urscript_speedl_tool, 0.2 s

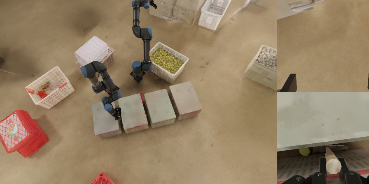R -373 1920 632, 22 98 -5, 13 -8 -99, 17. L 109 1555 2099, 36 87 34, 66 1 -75, 87. Camera 2165, -6 89 45, 100 7 0

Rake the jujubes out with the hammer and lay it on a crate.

speedl(in_tool([-0.009, -0.056, 0.016, 0.00, 0.00, 0.00]), a=5) # right
rq_move(254) # right
speedl(in_tool([0.000, 0.000, 0.000, 0.00, 0.00, 0.00]), a=5) # left
rq_move(0) # left
